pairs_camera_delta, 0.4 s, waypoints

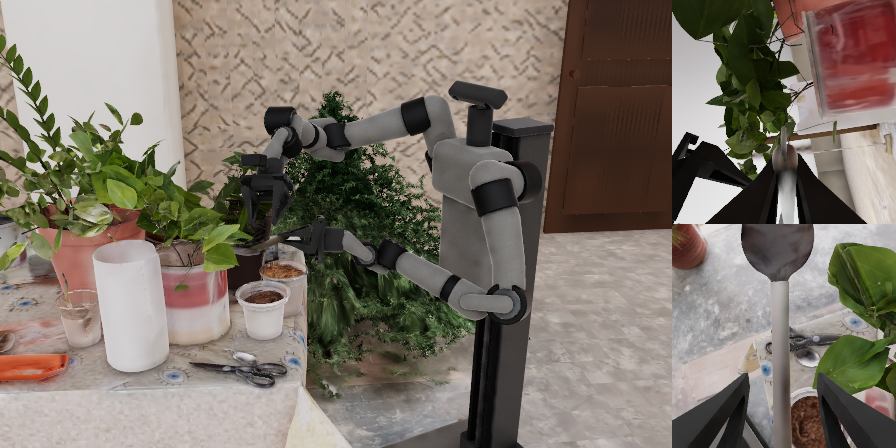R -150 -8 1400, -9 90 -43, -97 3 26, 47. L -119 31 1515, -99 -3 -14, -5 99 12, 11. Base. Camera 764, 0 -94 -34

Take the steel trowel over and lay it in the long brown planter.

R: position x=+0 y=+1 z=+0 rotation rx=+0.1 ry=+0.0 rz=+0.2 grip=+1 | L: position x=+0 y=-2 z=-1 rotation rx=-0.3 ry=+0.0 rz=+0.4 grip=-11 | base forward=+0 left=+0 turn_left=+0.0
